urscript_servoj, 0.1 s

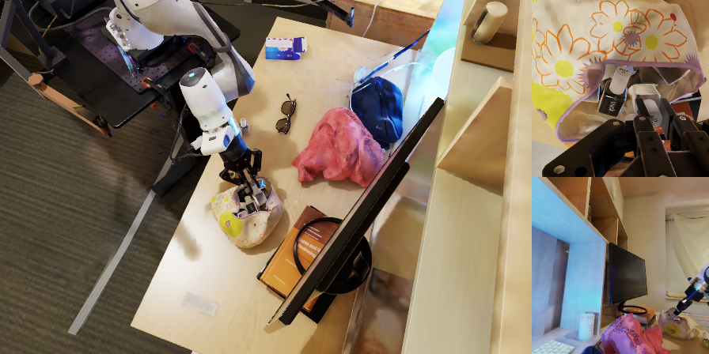R joints -29 40 16 -114 15 190 -25, 709 -195 116, 59 -7 -81, 17 98 4, 17. Camera 1074 -530 1138, -31 33 -89, 74 67 -1
servoj([-0.5076, 0.6948, 0.2809, -1.9972, 0.2596, 3.3086, -0.4294])
rq_move(204)

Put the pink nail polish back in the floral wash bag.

servoj([-0.4859, 0.7651, 0.2653, -1.9191, 0.2647, 3.3140, -0.4205])
rq_move(233)
